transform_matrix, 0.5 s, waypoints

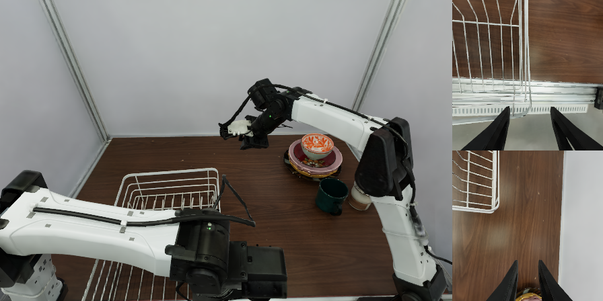R 440 -48 188, 35 46 -82, 90 8 43, 28. L 27 14 153, 31 -10 -95, 7 -99 13, 58. Camera -170 11 657, 77 0 -63, -1 -100 -1
right matrix: -0.264 0.900 0.347 0.440 0.885 0.083 0.458 -0.048 0.384 0.428 -0.818 0.188; gripper: 0.028
left matrix: 0.949 0.072 0.307 0.027 0.107 -0.989 -0.099 0.014 0.297 0.127 -0.947 0.153; gripper: 0.058

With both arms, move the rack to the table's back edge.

right matrix: -0.349 0.879 0.325 0.425 0.803 0.101 0.588 0.038 0.484 0.466 -0.741 0.164; gripper: 0.030
left matrix: 0.949 0.072 0.307 0.027 0.108 -0.989 -0.099 0.013 0.297 0.127 -0.946 0.153; gripper: 0.057
